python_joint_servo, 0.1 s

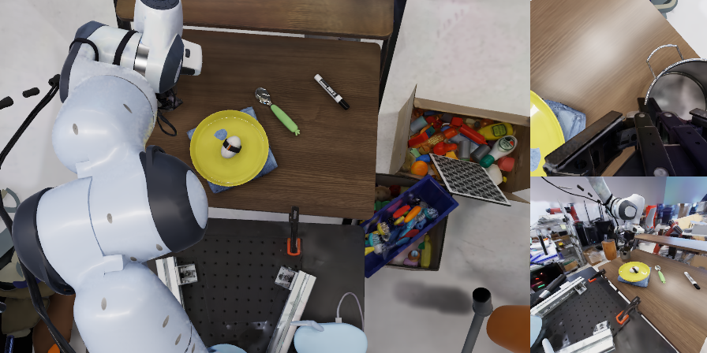R joints 27 44 -13 -98 29 126 36, 570 216 73, -27 19 -94, 63 78 -2, 5. Camera 209 -75 1169, 20 3 -98, 8 -100 -1
arm.servo_j([0.472, 0.762, -0.221, -1.708, 0.502, 2.199, 0.634])
arm.gripper.move(0.005)

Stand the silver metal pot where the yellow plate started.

arm.servo_j([0.456, 0.794, -0.198, -1.695, 0.536, 2.220, 0.622])
arm.gripper.move(0.034)
